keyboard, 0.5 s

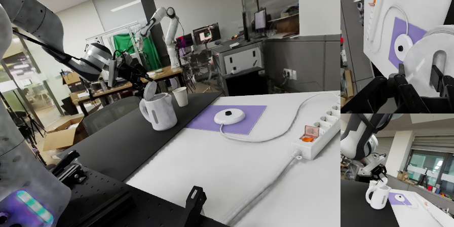R -145 139 847, 72 56 -40, -51 83 24, 42. Camera 379, -10 35 93, 96 28 0

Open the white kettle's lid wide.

> a16 r4 w8 k6 q2 l11 x10
